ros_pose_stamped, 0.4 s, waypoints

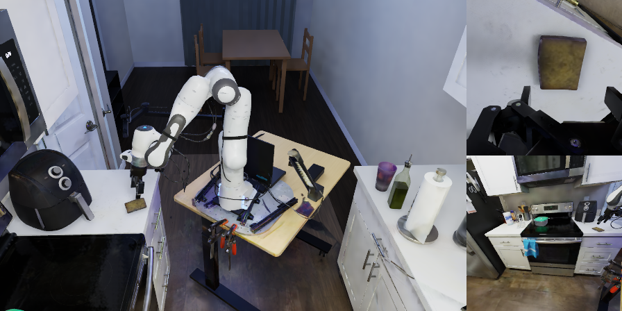R 342 -322 83, 23 -12 -97, 46 89 0, 88. Camera 1107 802 1160, -67 -48 -56, -58 81 0
pose: {position: {x: 0.3418, y: -0.3216, z: 0.0833}, orientation: {x: 0.233, y: 0.964, z: -0.031, w: 0.127}}
gripper: {position: 0.0882}

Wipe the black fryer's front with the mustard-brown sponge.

pose: {position: {x: 0.3570, y: -0.3309, z: 0.0133}, orientation: {x: 0.232, y: 0.964, z: -0.031, w: 0.124}}
